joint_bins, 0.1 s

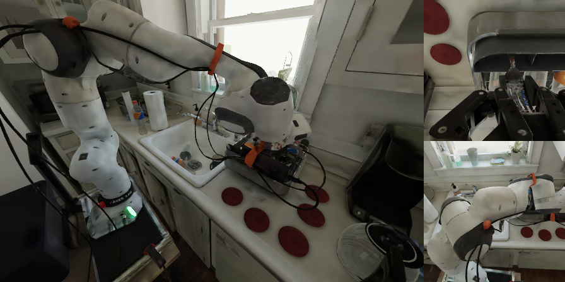R joints -24 4 -28 -117 42 132 -81, 460 -444 211, 56 5 -83, -7 100 1, 26. Camera 0 -594 563, 58 61 -54, 73 -69 0

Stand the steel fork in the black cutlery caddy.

128 128 128 128 128 128 128 158
